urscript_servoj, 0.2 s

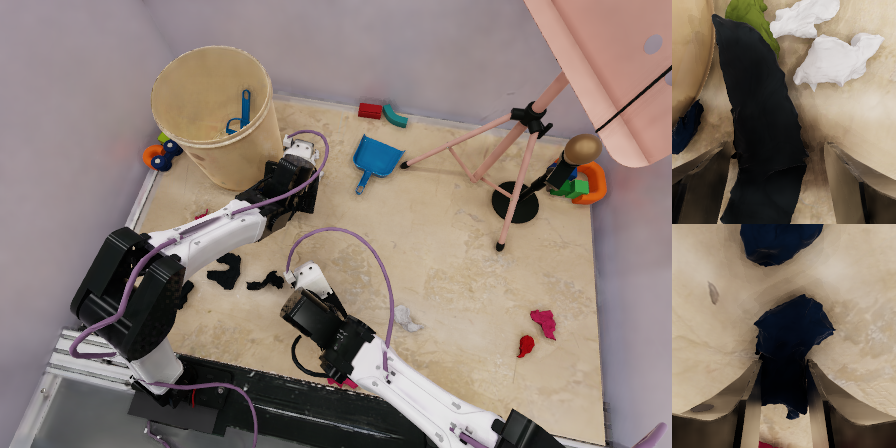R joints 64 106 65 -26 11 22, 180 33 23, 34 27 -90, 64 -77 1, 30. L joints -22 115 70 -6 -21 -12, 457 178 23, 68 10 -73, 2 -99 -12, 67. Camera 150 5 751, 32 7 -94, 19 -98 0
servoj([1.1240, 1.8436, 1.1348, -0.4529, 0.2006, 0.3791]) # right
rq_move(171) # right
servoj([-0.3767, 2.0112, 1.2286, -0.1019, -0.3750, -0.2031]) # left
rq_move(65) # left

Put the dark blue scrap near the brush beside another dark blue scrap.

servoj([1.1266, 1.8453, 1.1442, -0.4455, 0.2100, 0.3850]) # right
rq_move(255) # right
rq_move(66) # left
